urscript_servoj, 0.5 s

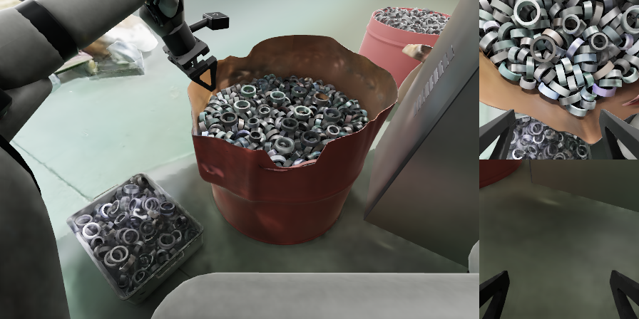R joints 30 23 29 -38 30 -54 -47, 194 -473 83, 92 -13 -37, -12 -99 5, 89. L joints -63 41 -38 -99 17 73 -62, 587 145 578, 23 -32 -92, -82 -58 -1, 75. Torso joints 119. Base. Camera 64 59 851, 69 0 -72, 0 -100 0
servoj([0.5204, 0.4052, 0.5109, -0.6619, 0.5304, -0.9340, -0.8128]) # right
rq_move(2) # right
servoj([-1.0961, 0.7179, -0.6656, -1.7258, 0.2967, 1.2736, -1.0739]) # left
rq_move(43) # left
set_torso([0.119])
set_base([0.000, 0.000, 0.0000])

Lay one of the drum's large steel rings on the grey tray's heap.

rq_move(42) # left
set_base([0.024, -0.002, -0.0159])
